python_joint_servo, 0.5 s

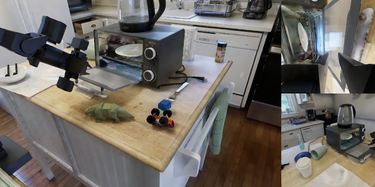R joints -6 76 37 0 0 89, 372 -35 112, 78 -7 -62, -62 5 -78, 20. Camera -68 -550 405, 71 46 -53, 52 -85 -4
arm.servo_j([-0.099, 1.329, 0.654, 0.003, -0.006, 1.559])
arm.gripper.move(0.020)

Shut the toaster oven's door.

arm.servo_j([-0.103, 1.130, 0.466, -0.085, -0.008, 1.556])
arm.gripper.move(0.021)
